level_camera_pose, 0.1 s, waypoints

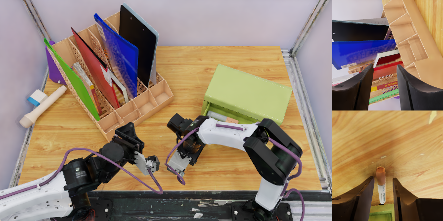R 94 957 408, -6 99 8, -86 -10 51, 30. L -116 779 388, 50 35 79, -10 93 -35, 35. Camera 972, -1 86 51, 100 1 0
R523739352494599508414490551030 L471695347550535579490593465035

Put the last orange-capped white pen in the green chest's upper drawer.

R524739352494600508415491551030 L471695347550536579490593464034
